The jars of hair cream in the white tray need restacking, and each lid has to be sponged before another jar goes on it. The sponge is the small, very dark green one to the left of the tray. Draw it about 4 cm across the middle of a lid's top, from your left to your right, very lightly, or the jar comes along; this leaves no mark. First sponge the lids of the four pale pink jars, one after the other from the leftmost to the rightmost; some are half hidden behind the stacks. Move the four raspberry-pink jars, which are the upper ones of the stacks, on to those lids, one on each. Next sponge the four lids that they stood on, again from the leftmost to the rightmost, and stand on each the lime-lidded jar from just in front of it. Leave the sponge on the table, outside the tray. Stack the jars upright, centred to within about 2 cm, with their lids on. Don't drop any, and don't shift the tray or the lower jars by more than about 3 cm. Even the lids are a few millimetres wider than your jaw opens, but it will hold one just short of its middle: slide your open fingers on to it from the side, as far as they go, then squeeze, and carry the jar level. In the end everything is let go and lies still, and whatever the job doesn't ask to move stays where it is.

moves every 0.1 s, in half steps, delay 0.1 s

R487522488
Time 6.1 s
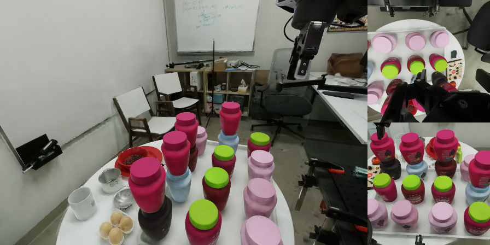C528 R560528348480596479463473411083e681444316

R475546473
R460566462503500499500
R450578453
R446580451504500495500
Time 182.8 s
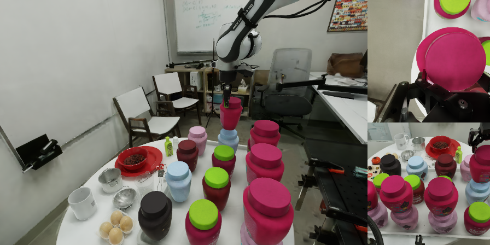C528 R544581448500600501476501403080e599454364

R416502513
R405502514
R403504515
R402506519
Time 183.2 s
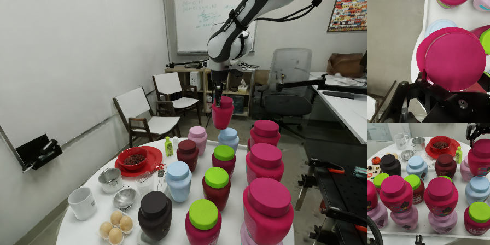C528 R531581450500600502477501403080e594459366

R405506520
R405506522
R407506523
R431506518
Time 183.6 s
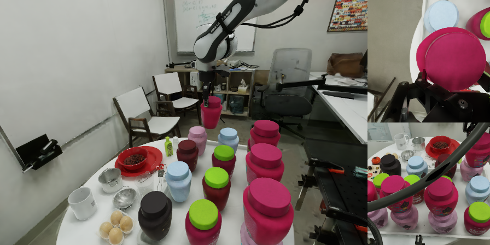C528 R520581453500600502477502403080e589466368

R436510515
R446514512
R448514511496504499490
R456512507
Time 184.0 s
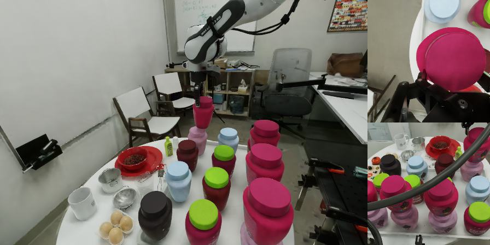C528 R511582455500600502477502403080e585473370

R465518504
R477522501
R484524499494502500490
R488524498494502500490
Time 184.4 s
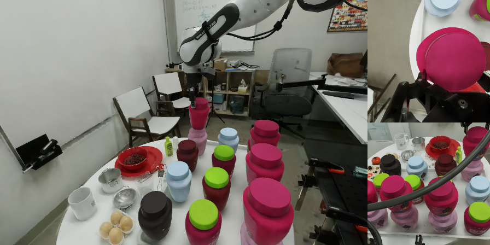C528 R507584456500600502477502403080e583477372

R488522498494502500490
R489518496494504500490
R490516497493504502490
R493516496493504502490
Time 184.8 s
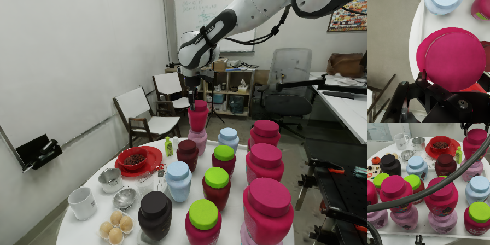C528 R506587457501600502477503403080e582480372

R495512494493504502490
R495508494493504502490
R498506493493504502490
R498506493493504502490
